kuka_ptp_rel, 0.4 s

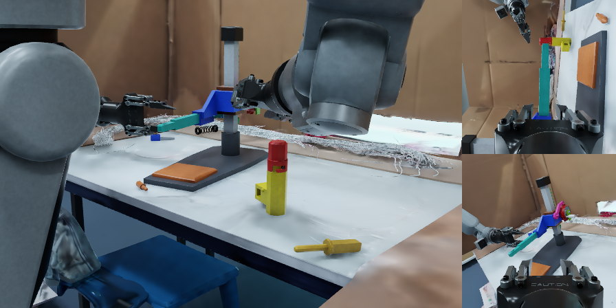R joints -2 3 -94 106 70 41 -28, 283 -203 164, 50 82 -28, 77 -57 -30, 49. L joints 20 -36 69 -74 57 -21 -62, 371 91 105, 29 -96 0, -2 0 -100, 38. Camera -270 -672 272, 71 66 -24, 68 -73 1

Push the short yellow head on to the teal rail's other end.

R: PTP_REL {A1 6.62, A2 -7.98, A3 8.37, A4 1.87, A5 -22.54, A6 -24.07, A7 -1.54}
R: GRIP(49.7)
L: PTP_REL {A1 0.01, A2 -0.01, A3 0.05, A4 0.00, A5 -0.02, A6 0.01, A7 0.00}
L: GRIP(38.9)
